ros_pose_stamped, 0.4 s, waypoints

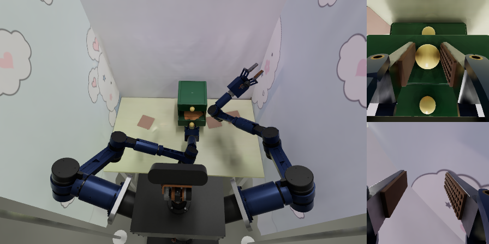R 654 -381 475, 45 -69 57, -20 -70 -69, 46. L 501 -39 117, 80 1 -60, -1 100 0, 30. Camera -187 -29 1282, 52 3 -85, 4 -100 -1
right_pose: {position: {x: 0.6544, y: -0.3815, z: 0.4755}, orientation: {x: -0.254, y: 0.390, z: -0.885, w: 0.000}}
right_gripper: {position: 0.0457}
left_pose: {position: {x: 0.5013, y: -0.0394, z: 0.1168}, orientation: {x: -0.003, y: 0.894, z: 0.001, w: 0.447}}
left_gripper: {position: 0.0297}

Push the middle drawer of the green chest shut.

right_pose: {position: {x: 0.6548, y: -0.3795, z: 0.4738}, orientation: {x: -0.258, y: 0.391, z: -0.883, w: 0.002}}
right_gripper: {position: 0.0452}
left_pose: {position: {x: 0.5260, y: -0.0394, z: 0.1168}, orientation: {x: 0.003, y: 0.894, z: 0.001, w: 0.448}}
left_gripper: {position: 0.0210}
